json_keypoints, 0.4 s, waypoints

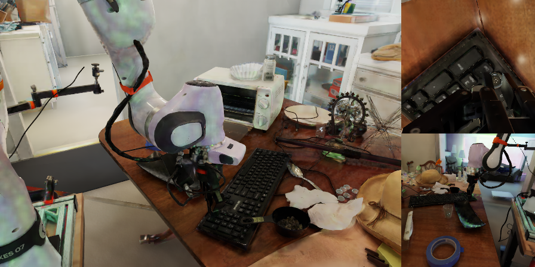R 433 17 30, 5 -6 -100, 0 100 -6, 17. Camera 226 -481 542, 30 84 -46, 94 -34 -1
{"arm": {"points": [426.4, 24.2, 149.8, 432.7, -1.9, 31.4, 432.6, 34.9, 29.0]}}

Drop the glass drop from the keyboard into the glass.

{"arm": {"points": [433.6, 60.6, 192.8, 438.6, 43.3, 73.8, 438.6, 63.4, 72.6]}}
